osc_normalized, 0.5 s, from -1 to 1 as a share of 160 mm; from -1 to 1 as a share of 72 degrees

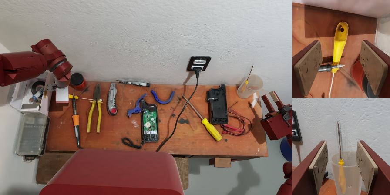R 486 -460 148, 87 47 13, 48 -88 -5, 29. L 491 333 81, 11 36 -93, 98 12 16, 39. Camera 184 -22 912, 34 2 -94, 5 -100 0

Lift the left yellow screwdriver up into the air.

[0.000, 0.000, 0.000, 0.000, 0.000, 0.000, 0.19, 0.001, -0.007, -0.078, 0.007, 0.078, -0.162, -0.07]
